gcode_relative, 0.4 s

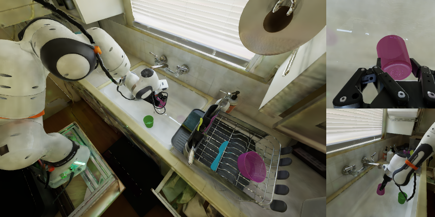R 637 -45 117, 32 4 -95, -16 99 -2, 61. Camera 198 -474 837, 44 40 -81, 67 -74 0

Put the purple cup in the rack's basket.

G91 G1 X-0.1 Y0.2 Z-1.4 A0.1 B-0.1 C0.3 S21.1
